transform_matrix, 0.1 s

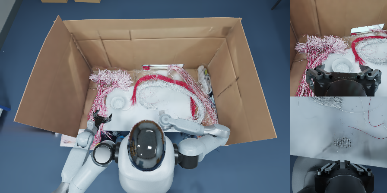R 214 -118 63, 0 0 -100, 14 -99 0, 14. L 305 319 229, 79 -22 -56, -28 -96 -1, 101. Camera -17 3 1393, 36 1 -93, 3 -100 0
right matrix: 0.991 0.136 -0.001 0.214 0.136 -0.991 -0.002 -0.118 -0.002 0.002 -1.000 0.063; gripper: 0.014
left matrix: 0.541 -0.277 0.794 0.305 -0.163 -0.961 -0.225 0.319 0.825 -0.008 -0.565 0.229; gripper: 0.101

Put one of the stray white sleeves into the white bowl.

right matrix: 0.989 0.150 -0.001 0.216 0.150 -0.989 -0.003 -0.115 -0.002 0.003 -1.000 0.059; gripper: 0.013
